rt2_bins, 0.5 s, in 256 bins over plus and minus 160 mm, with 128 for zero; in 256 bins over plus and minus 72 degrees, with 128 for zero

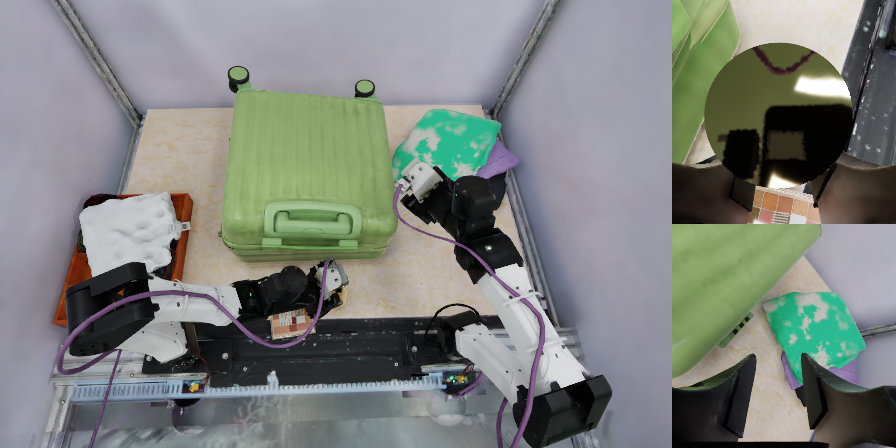R 300 -236 246, 86 34 -39, 51 -68 52, 47. L 124 -37 68, 30 -82 -49, -94 -34 0, 42. Camera -150 -17 956, 46 -3 -89, -3 -100 1

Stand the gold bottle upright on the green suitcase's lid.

0 128 128 128 128 128 128 120 128 129 134 128 128 128 255
